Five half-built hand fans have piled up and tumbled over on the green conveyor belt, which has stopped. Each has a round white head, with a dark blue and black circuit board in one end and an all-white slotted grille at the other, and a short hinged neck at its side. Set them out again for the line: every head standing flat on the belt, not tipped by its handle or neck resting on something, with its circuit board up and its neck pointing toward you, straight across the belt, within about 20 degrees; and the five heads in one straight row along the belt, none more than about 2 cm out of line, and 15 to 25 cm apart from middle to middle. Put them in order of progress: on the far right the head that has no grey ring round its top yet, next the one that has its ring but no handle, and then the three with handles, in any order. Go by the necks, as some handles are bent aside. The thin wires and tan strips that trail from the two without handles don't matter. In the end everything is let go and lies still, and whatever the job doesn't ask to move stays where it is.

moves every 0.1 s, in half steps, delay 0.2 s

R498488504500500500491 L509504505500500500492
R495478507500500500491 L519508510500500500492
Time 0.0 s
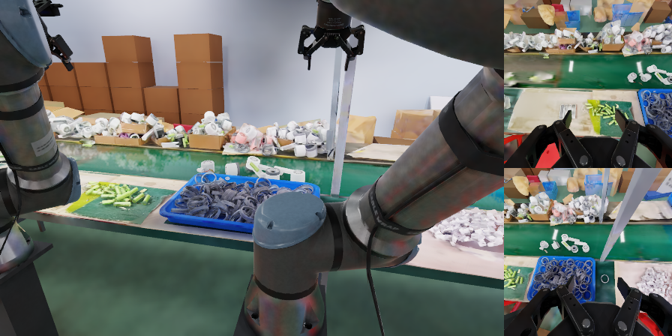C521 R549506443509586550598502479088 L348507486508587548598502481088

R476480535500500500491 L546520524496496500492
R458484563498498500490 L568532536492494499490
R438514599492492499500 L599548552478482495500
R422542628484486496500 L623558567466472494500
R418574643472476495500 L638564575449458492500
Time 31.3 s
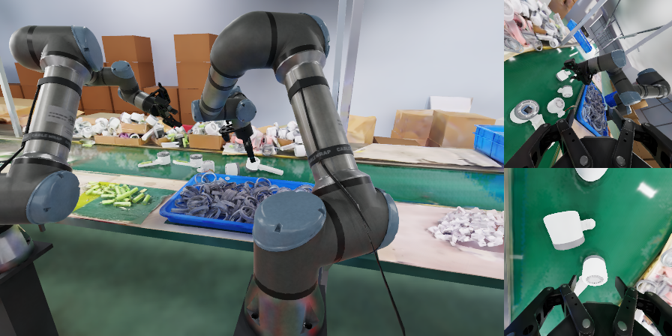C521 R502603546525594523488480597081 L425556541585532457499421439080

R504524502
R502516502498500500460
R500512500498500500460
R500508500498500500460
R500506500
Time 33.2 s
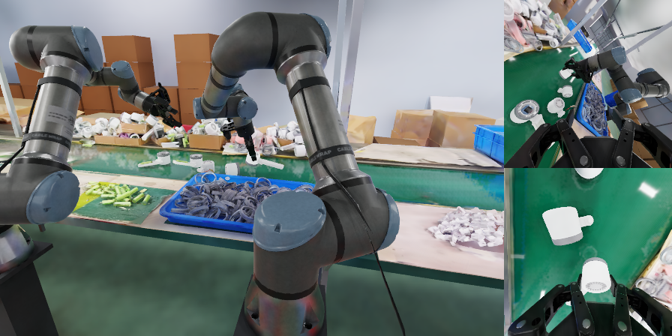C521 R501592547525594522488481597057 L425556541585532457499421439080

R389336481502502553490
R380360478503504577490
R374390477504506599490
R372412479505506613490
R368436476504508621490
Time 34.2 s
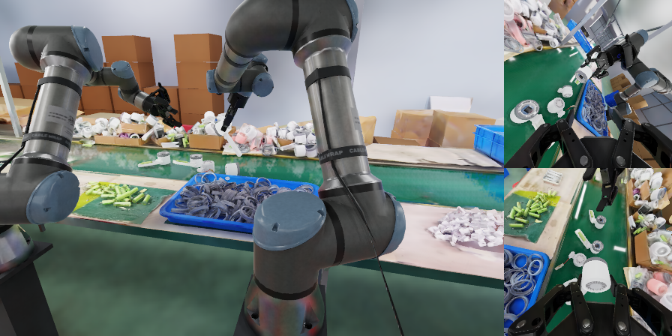C521 R464565542440576526515479597057 L425556541585532457499421439080

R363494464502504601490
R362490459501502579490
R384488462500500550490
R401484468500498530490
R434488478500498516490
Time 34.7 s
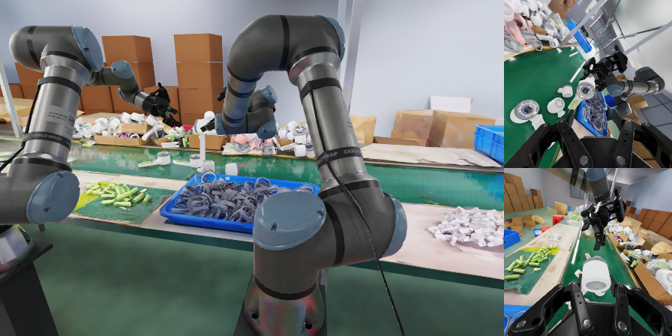C521 R446563539413540529526487596057 L425556541585532457499421439080

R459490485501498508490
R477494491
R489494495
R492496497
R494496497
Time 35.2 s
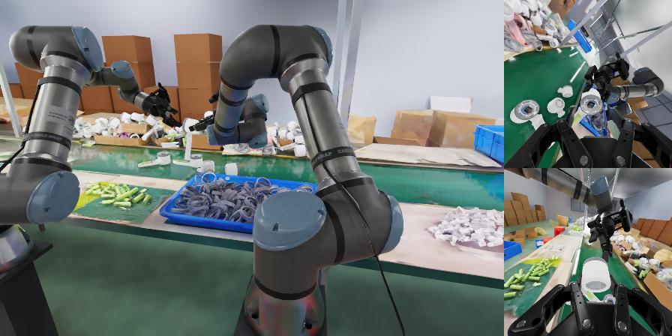C521 R438562536410534529527489596057 L425556541585532457499421439080

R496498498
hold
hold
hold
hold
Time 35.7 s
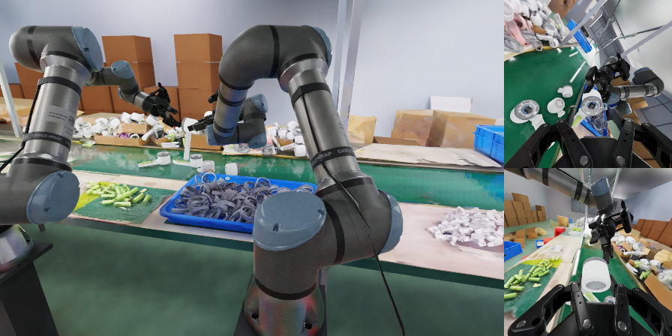C521 R437562536410533529526489596057 L425556541585532457499421439080

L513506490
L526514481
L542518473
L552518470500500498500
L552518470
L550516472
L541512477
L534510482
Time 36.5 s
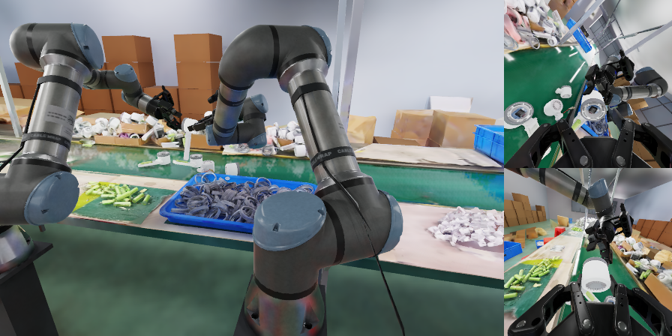C521 R437562536410534528526489596057 L431559538585531457499421439080

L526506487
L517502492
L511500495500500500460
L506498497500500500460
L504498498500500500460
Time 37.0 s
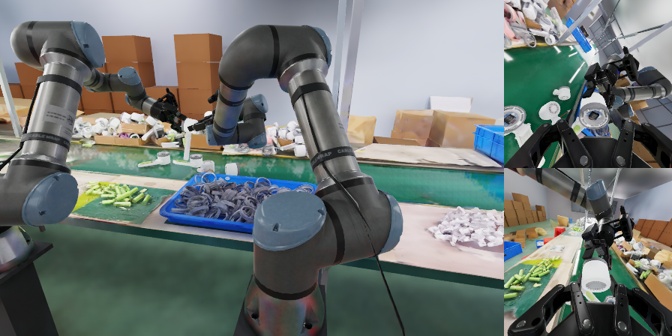C521 R437562536410534528526489596057 L435561536585531457498421439080

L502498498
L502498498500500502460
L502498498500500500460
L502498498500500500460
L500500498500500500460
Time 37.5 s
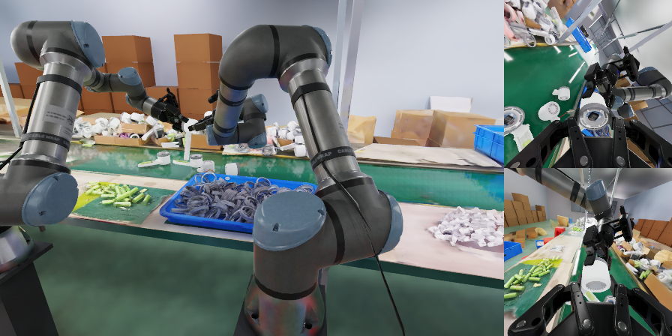C521 R437562536410534529526489596057 L436561535585531457499420439057

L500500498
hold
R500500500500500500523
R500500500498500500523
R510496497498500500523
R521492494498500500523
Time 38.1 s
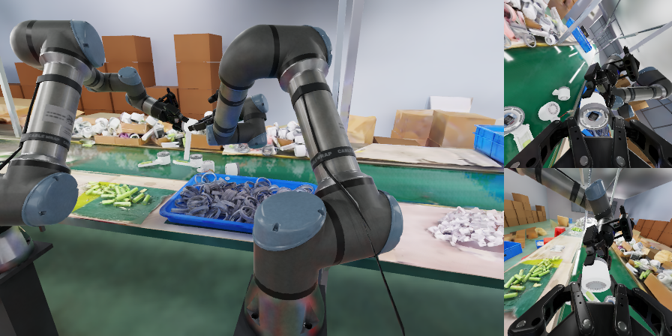C521 R438562536410533529526489596057 L436561535585531458499421439057

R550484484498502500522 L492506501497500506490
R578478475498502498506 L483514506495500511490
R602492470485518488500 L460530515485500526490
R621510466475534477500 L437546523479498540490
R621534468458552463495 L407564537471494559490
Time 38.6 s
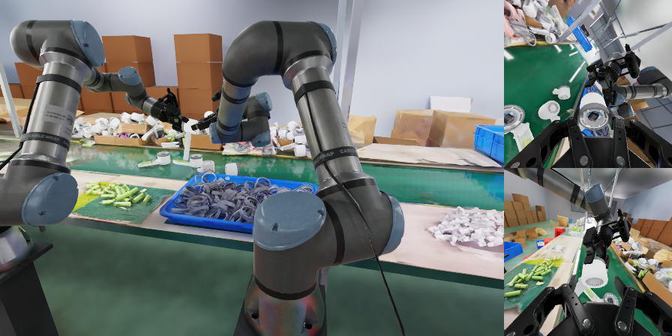C521 R444559534411534529527490596079 L435562535584533457501420441057

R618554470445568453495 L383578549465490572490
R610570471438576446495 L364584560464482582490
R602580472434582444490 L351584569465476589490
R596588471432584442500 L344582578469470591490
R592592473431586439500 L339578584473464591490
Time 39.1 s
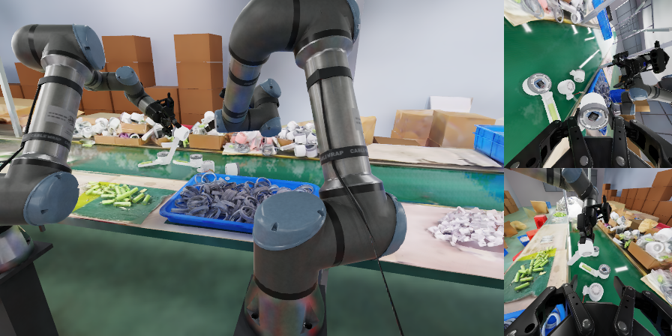C521 R461565530432560542555504584074 L420571541571552453532416455057

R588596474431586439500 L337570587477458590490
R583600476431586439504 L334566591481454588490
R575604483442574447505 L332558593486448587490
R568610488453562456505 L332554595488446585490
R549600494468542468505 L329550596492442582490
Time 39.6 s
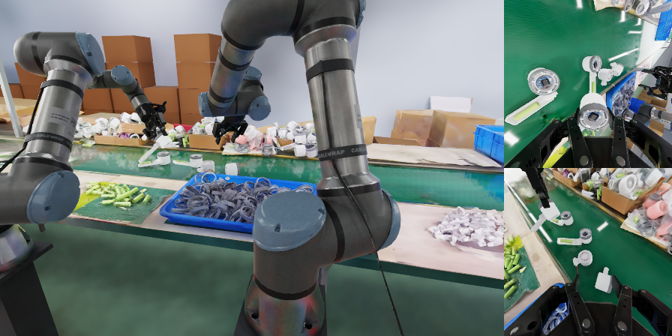C521 R474580527474590535587507549069 L396582554550575457574437476057

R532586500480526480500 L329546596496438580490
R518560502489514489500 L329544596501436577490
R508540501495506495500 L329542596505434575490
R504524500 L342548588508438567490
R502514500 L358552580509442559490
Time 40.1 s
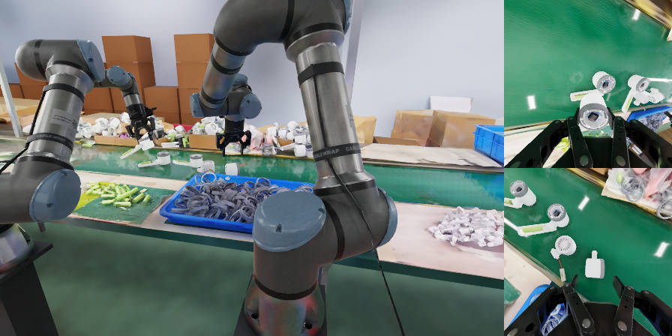C521 R480592526491596525595500532074 L371589568526591466597474504057

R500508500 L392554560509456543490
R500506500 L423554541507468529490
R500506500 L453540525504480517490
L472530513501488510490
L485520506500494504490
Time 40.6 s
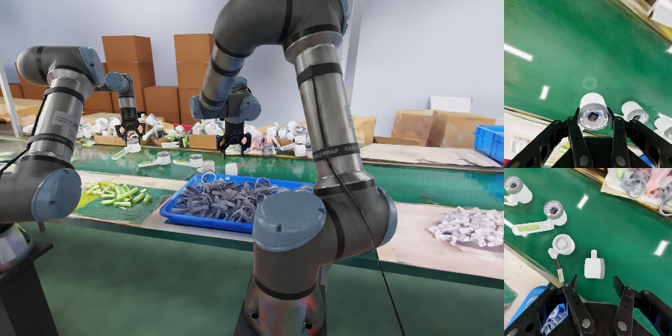C521 R480594526492597525595500532074 L354596578509596475596498528057

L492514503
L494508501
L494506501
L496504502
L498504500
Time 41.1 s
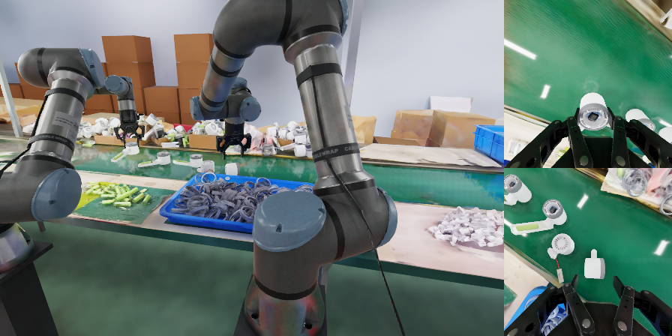C521 R480594526492597525595500532074 L352598578508597475595500530057

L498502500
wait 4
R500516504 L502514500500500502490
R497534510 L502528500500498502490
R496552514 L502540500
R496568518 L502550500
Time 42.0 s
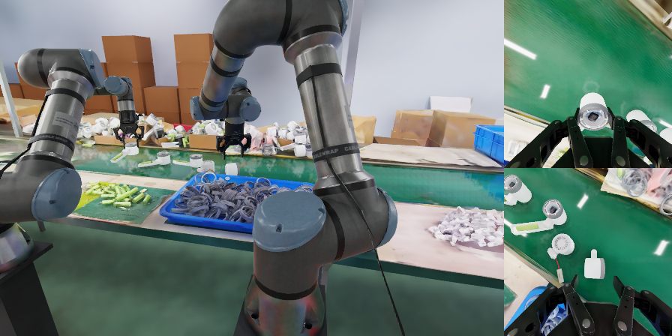C521 R480595527492596525595500532074 L352599578508597475595500530057

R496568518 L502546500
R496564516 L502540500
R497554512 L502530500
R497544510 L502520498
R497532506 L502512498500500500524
